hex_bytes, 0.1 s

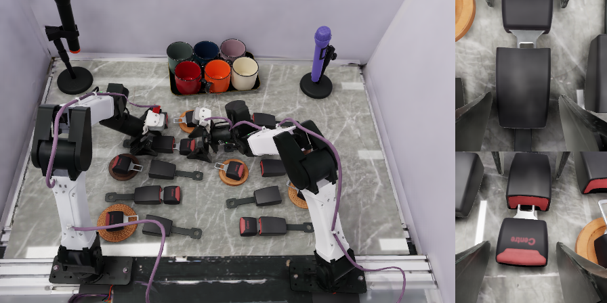R -55 934 548, -95 32 1, 0 -3 100, 72. L -160 937 554, 79 61 -2, -3 1 -100, 71. Camera 963, 5 87 49, 100 -6 0

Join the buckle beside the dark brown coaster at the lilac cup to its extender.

8008008007FD7F98052CE8087EA7F581C7FA82B2C4
